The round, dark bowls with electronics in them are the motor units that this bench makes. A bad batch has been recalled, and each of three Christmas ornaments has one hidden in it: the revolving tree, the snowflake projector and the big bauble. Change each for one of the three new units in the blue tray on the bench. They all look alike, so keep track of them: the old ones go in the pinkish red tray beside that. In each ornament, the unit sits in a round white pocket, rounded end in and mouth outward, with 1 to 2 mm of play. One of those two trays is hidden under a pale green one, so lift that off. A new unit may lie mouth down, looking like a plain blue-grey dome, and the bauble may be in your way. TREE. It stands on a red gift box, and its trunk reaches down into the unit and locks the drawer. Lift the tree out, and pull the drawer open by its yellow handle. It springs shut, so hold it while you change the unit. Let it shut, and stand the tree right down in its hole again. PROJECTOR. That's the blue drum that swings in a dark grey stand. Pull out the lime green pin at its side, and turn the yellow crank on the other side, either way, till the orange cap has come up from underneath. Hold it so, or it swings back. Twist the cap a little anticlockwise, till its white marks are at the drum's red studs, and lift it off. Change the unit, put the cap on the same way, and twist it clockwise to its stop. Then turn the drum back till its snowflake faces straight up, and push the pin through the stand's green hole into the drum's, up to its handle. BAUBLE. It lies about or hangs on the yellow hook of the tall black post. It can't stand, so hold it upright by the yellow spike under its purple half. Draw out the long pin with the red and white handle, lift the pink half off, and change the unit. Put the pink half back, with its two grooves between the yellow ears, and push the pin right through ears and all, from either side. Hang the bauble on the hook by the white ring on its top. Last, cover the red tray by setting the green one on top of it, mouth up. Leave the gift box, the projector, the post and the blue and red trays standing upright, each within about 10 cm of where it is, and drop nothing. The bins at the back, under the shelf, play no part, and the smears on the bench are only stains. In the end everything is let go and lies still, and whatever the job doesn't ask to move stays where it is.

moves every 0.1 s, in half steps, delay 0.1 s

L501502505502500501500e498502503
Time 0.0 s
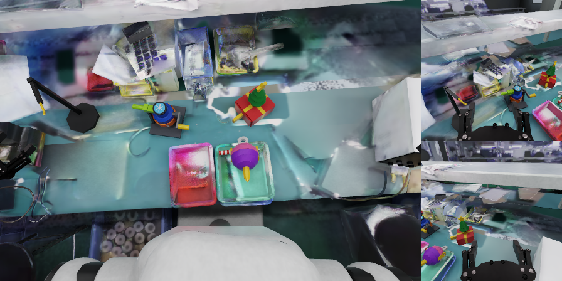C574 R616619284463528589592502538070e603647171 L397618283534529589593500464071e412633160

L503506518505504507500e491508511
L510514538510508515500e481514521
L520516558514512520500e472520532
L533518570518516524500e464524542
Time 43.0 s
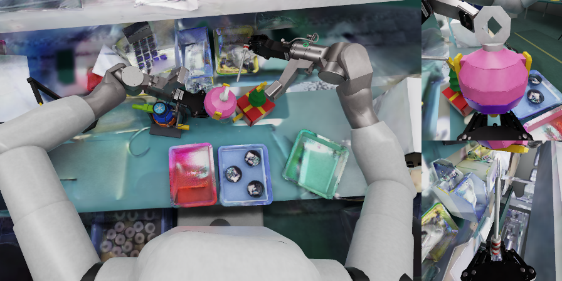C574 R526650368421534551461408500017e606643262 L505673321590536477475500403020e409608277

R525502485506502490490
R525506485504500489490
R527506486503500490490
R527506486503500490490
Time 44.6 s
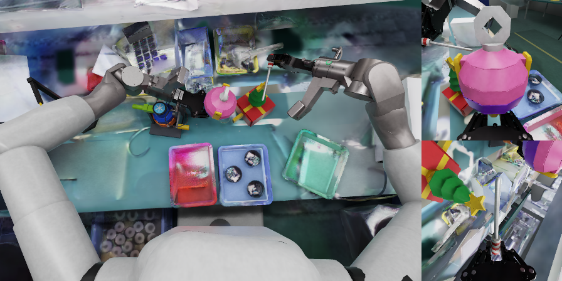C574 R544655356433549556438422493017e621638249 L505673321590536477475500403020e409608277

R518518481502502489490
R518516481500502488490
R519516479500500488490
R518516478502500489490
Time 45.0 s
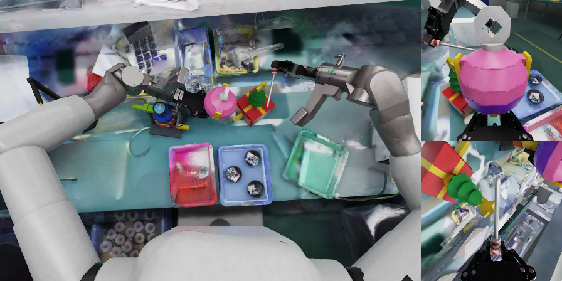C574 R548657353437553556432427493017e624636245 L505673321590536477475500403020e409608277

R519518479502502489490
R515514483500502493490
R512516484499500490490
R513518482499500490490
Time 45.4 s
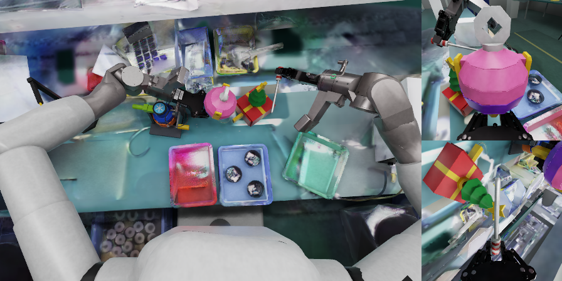C574 R552660349441557557427432493017e627634241 L505673321590536477475500403020e409608277

R512522479500500488490
R515524479498500487490
R513524478497500489490
R515522479497502489490
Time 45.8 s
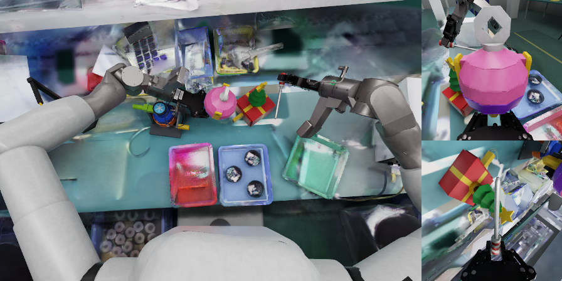C574 R554663345446562557422438493017e628632239 L505673321590536477475500403020e409608277

R515524479498502487490
R506516485500500493490
R506518485498500492490
R507524483497500489490
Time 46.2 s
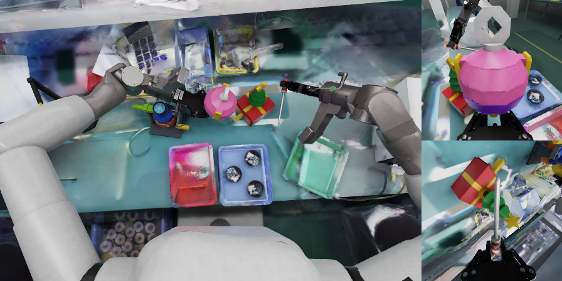C574 R557666342450566557418443494017e630631236 L505673321590536477475500403020e409608277

R507526481497500489490
R508526479497500489490
R509526480498500487490
R509528480498500487490
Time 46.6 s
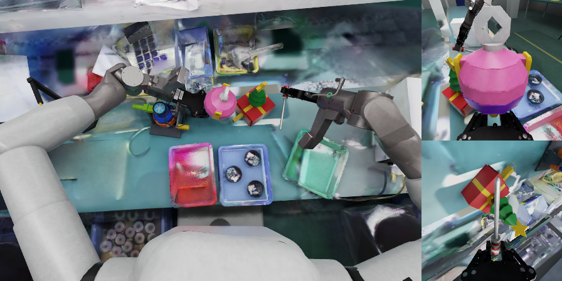C574 R559671339456570556414449495017e631630235 L505673321590536477475500403020e409608277

R507524481497500489490
R506526482495500488490
R503526483495500488490
R500526484497500489490
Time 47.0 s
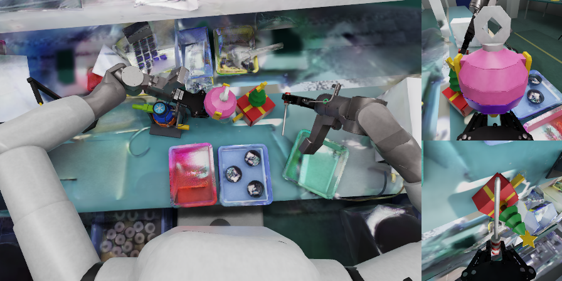C574 R560676335462575554410457497017e631629234 L505673321590536477475500403020e409608277

R500526484497498489490
R501530482494498490490
R501530482494500490490
R499522486496500491490
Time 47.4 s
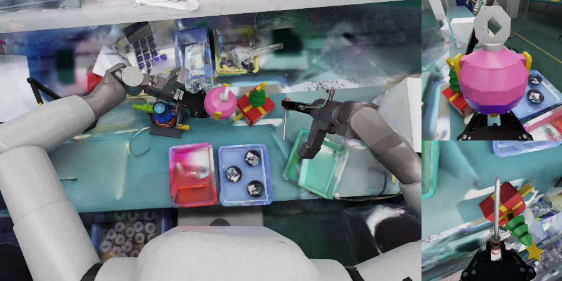C574 R561681332468579552407464498017e631630234 L505673321590536477475500403020e409608277

R496522486496500491490
R496526486494498490490
R494528487494498490490
R495528488495500488490
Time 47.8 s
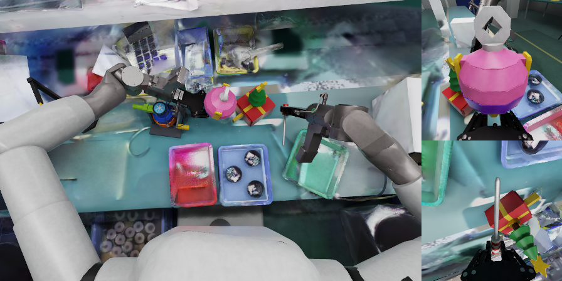C574 R561685330473583550405470499017e630631235 L505673321590536477475500403020e409608277

R495528488495500488490
R493526489494498490490
R495518493497498494490
R494520494497500494490
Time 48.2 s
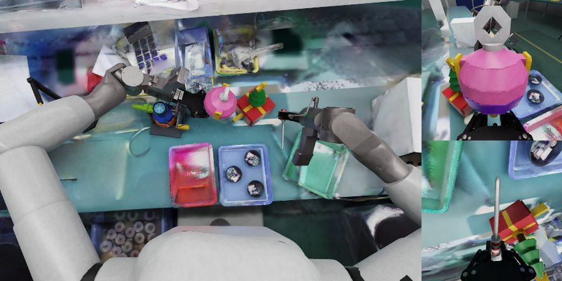C574 R561690327481586546402478499017e628634238 L505673321590536477475500403020e409608277

R495526493494500490490
R491530492492498491490
R491528492492498491490
R492528493493500489490
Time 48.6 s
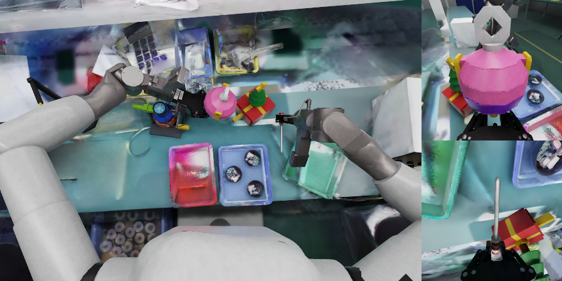C574 R561696326487590542401485500017e625637241 L505673321590536477475500403020e409608277

R491528492493500489490
R491518495496498495490e494494518
R493518496495498497490e499488518
R501522498495500493490
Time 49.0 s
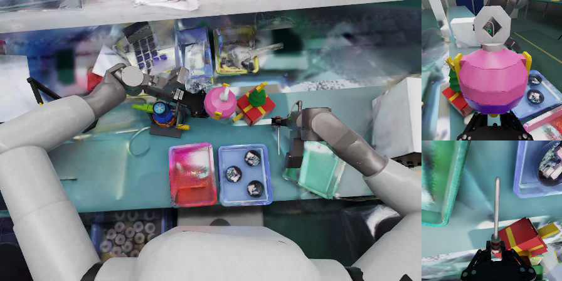C574 R559701324492592538400491500017e622639245 L505673321590536477475500403020e409608277

R494526499493500492490
R492524498495500493490
R492520498496500495490e492494521
R495520497496500495490e494486522
